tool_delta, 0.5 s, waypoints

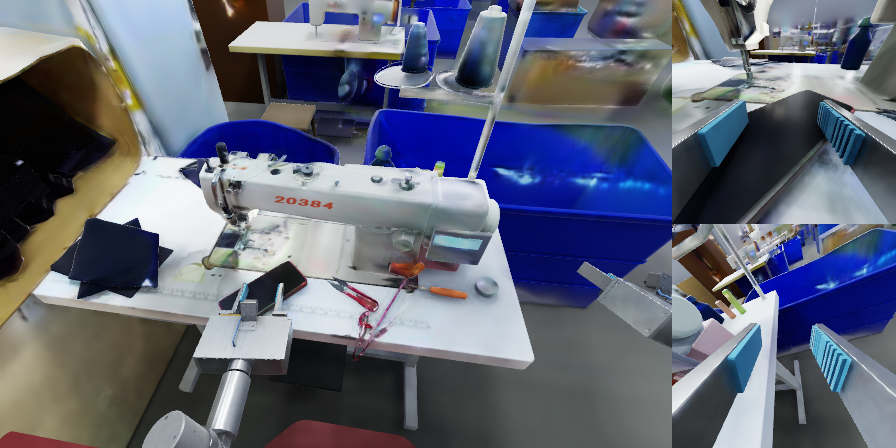R 463 468 328, -3 41 91, 91 39 -15, 44. L -150 557 355, 2 21 98, 100 0 -2, 65. Base. Head 9 46. Camera 586, 0 71 70, 100 0 0

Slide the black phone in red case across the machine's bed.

R500500500500499500501 L497489485498500501499 B500500500 E499498
